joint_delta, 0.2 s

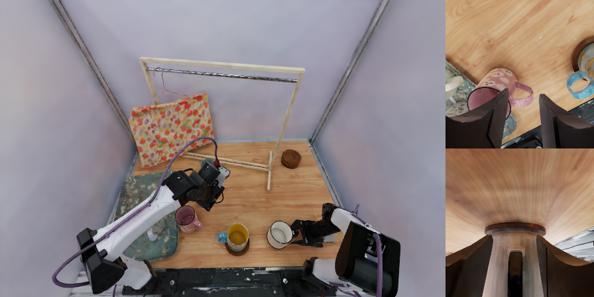R joints -28 83 33 -51 -21 59, 157 -289 28, 1 40 -92, -100 0 -1, 51. L joints -46 90 88 -62 -6 -4, 246 71 215, 38 -25 -89, -64 -77 -6, 36. Camera -55 1 873, 66 1 -75, -1 -100 -3

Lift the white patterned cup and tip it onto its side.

R492487524467504492501 L565450462467535592499
